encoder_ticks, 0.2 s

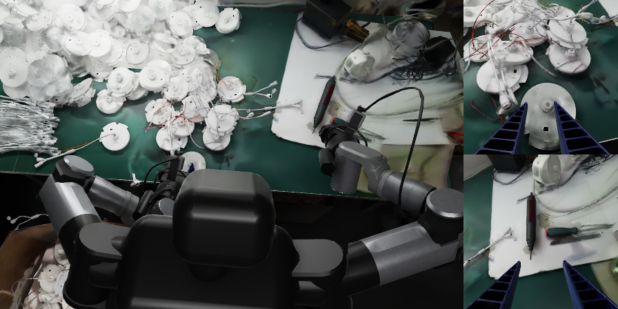R joints -61 -85 81 -118 -22 48 20, 467 -348 173, 71 -12 -69, -33 -93 -17, 60. L joints -54 48 -107 -117 155 -79 152, 357 130 60, 82 -14 -56, -17 -99 0, 39. Camera -39 -38 1320, 33 1 -94, 7 -100 1
1352,1078,2966,709,1800,2598,2275,60,1431,2595,826,718,3817,1154,3775,39

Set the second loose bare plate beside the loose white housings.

1352,1078,2966,709,1800,2598,2275,60,1400,2685,847,613,3854,1133,3783,31
